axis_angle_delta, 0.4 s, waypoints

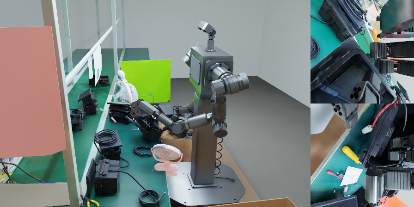R 308 -71 70, 41 0 -91, -91 0 -41, 86, tips -59 -45 148, -87 -147 147, -58 -158 143, -6 -90 64. L 465 16 184, 52 -23 -83, 84 -5 54, 0, tips -58 95 115, -55 109 108, -22 99 92, -11 105 33. Camera 529 1772 906, -10 -93 -34, -99 11 0

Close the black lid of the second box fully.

right position: -0.3 2.5 -0.3; rotation: -0.15 0.78 0.60 4.0; gripper: 8.8; thumb: 0.0 0.0 0.0; index: 0.0 0.0 0.0; middle: 0.0 0.0 0.0; ring: 0.0 0.0 0.0
left position: 0.0 -0.1 0.1; rotation: -0.20 0.79 -0.58 0.6; thumb: 0.0 0.0 0.0; index: 0.0 0.1 0.1; middle: 0.0 0.1 0.1; ring: 0.0 0.0 -0.1
